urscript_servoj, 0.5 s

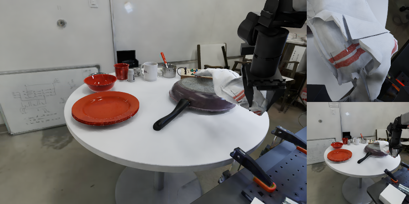R joints -15 98 74 -52 16 23, 306 -110 136, 15 -32 -93, -65 -75 15, 35. Camera 50 326 361, 81 -37 -47, -40 -92 3
servoj([-0.2542, 1.7140, 1.2912, -0.9078, 0.2743, 0.4024])
rq_move(133)

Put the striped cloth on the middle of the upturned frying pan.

servoj([-0.2016, 1.9767, 1.6099, -0.9181, 0.2645, 0.3655])
rq_move(255)
